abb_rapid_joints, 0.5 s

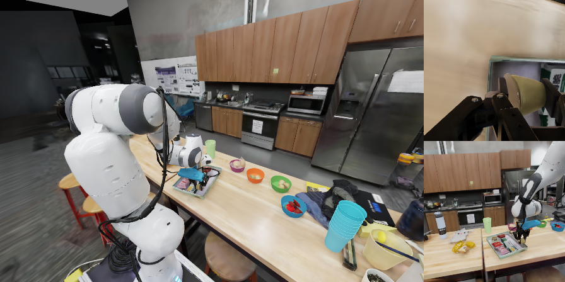R joints 5 -9 11 -157 2 148 4, 374 100 72, -2 -1 -100, -15 99 -1, 39. Camera -127 -335 701, 75 49 -44, 52 -85 -5
MoveAbsJ [4.5,-9.3,10.9,-157.4,2.5,148.4,4.5], vmax, fine, tool0;
g_MoveTo 39.1;

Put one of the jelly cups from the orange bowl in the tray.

MoveAbsJ [4.2,-1.3,11.3,-158.0,0.1,158.2,8.2], vmax, fine, tool0;
g_MoveTo 5.6;
